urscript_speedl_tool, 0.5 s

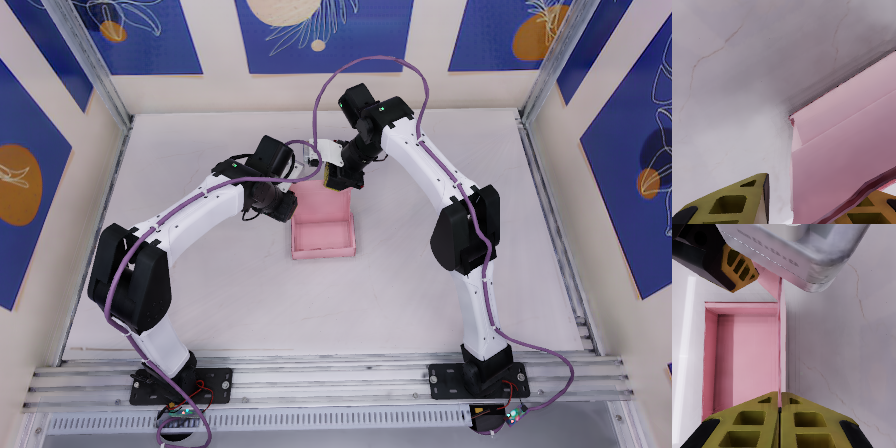R -21 782 568, -55 84 -2, -6 -1 100, 1. L -127 830 538, 15 91 39, 89 4 -45, 24. Camera 955, 0 86 51, 100 0 0

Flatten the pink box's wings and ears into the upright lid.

speedl(in_tool([0.000, 0.000, 0.000, 0.00, 0.00, 0.00]), a=5) # right
rq_move(255) # right
speedl(in_tool([-0.001, -0.006, 0.001, -0.09, -0.01, 0.21]), a=5) # left
rq_move(191) # left
